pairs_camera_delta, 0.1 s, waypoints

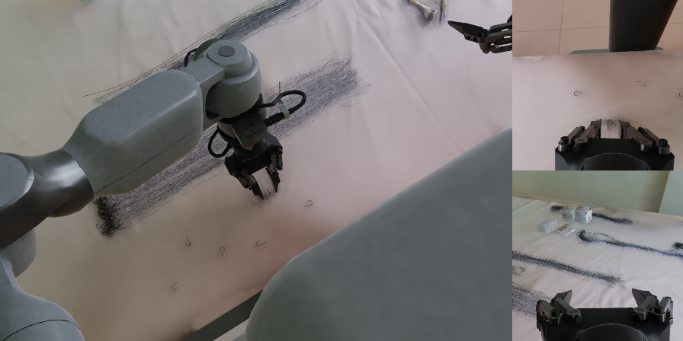R 307 -246 921, -65 -39 66, 60 -79 13, 89. L 21 36 1090, 24 58 78, -88 47 -8, 25. Camera 1091, 0 -17 -98

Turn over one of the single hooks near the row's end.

L: position x=-2 y=+0 z=-11 rotation rx=-0.3 ry=-0.2 rz=-0.8 grip=+1
